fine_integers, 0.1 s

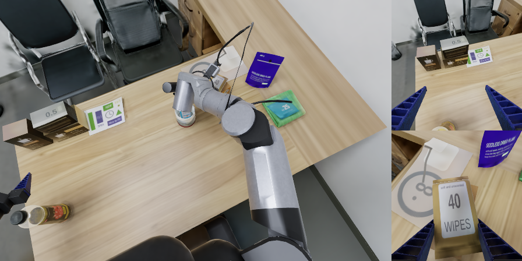R 561 -402 110, 32 -61 -73, -89 -46 0, 68. L 442 321 329, 80 -20 -56, -25 -97 -1, 103. Camera 164 -129 892, 30 -14 -94, -43 -90 -1
56113,-40249,10994,22330,-13577,8883,6803,44245,32124,32947,26593,-3527,14166,10340

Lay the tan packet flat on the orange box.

56259,-40355,9916,21831,-14250,8644,5939,44245,32124,32947,26592,-3526,14166,10340
